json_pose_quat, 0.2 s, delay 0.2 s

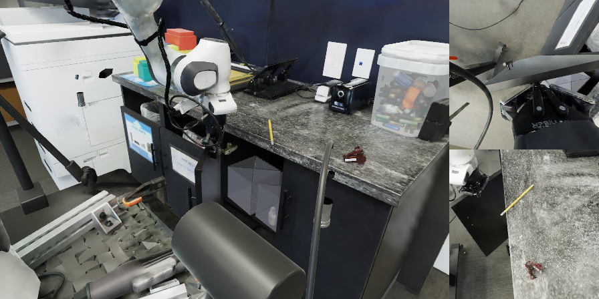R 589 239 -55, 0 5 -100, 88 47 3, 0. Camera 87 -401 401, 57 67 -48, 76 -65 0
{"arm": {"position": [0.589, 0.239, -0.055], "rotation": [0.011, -0.513, -0.858, -0.022], "gripper": 0.000}}

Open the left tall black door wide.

{"arm": {"position": [0.550, 0.305, -0.054], "rotation": [0.022, -0.608, -0.792, -0.046]}}
